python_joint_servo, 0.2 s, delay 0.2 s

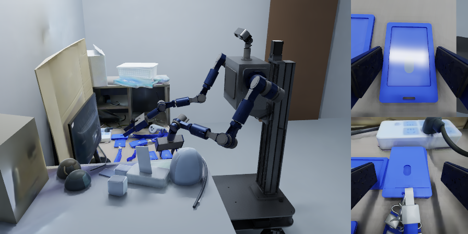R joints -60 104 100 -52 -18 24 1, 743 -210 44, 83 0 -55, 0 -100 0, 86. L joints -119 -80 140 -80 -52 63 39, 488 90 20, 10 -61 -79, -98 -18 2, 67. Camera 614 1772 869, -10 -93 -34, -99 11 0
right.servo_j([-1.052, 1.811, 1.751, -0.905, -0.310, 0.419, 0.011])
right.gripper.move(0.086)
left.servo_j([-2.080, -1.394, 2.443, -1.405, -0.904, 1.094, 0.675])
left.gripper.move(0.067)

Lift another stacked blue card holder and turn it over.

right.servo_j([-1.024, 1.806, 1.773, -0.819, -0.342, 0.355, 0.035])
left.servo_j([-2.080, -1.396, 2.443, -1.404, -0.904, 1.094, 0.675])
left.gripper.move(0.082)
